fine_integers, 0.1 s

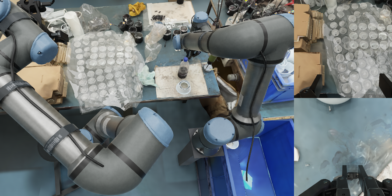R 584 -329 29, -1 0 -100, -76 -65 1, 20. L 373 363 430, 49 0 -87, 0 -100 0, 88. Camera -194 24 961, 46 -3 -89, -9 -100 -1
58366,-32917,2887,28526,-13071,-88,1957,37336,36276,43047,30377,78,7936,8759

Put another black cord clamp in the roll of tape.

58476,-32930,4277,28550,-13081,-38,1856,37336,36279,43047,30377,78,7936,8760
